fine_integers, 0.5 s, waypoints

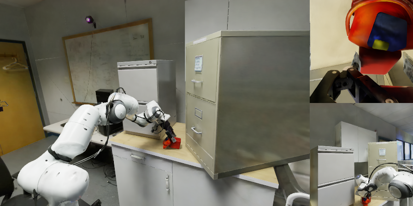R 803 -81 59, 21 -49 -85, 92 40 -1, 75. Camera -175 -544 633, 81 53 -24, 53 -84 -5
80284,-8067,5905,14511,22085,-4263,7539

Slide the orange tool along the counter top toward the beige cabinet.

79118,-5624,10117,14537,22113,-4234,7665
